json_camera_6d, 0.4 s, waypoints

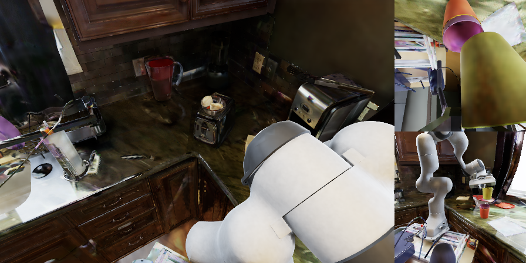R 447 310 575, -17 95 -26, 96 10 -26, 3. Camera 846, 1 -71 -70
{"arm": {"position": [0.447, 0.310, 0.575], "rotation": [0.224, 0.296, 0.928, 0.960, 0.097, -0.263], "gripper": 0.003}}

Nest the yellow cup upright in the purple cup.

{"arm": {"position": [0.432, 0.329, 0.576], "rotation": [0.243, 0.264, 0.934, 0.957, 0.093, -0.275], "gripper": 0.000}}
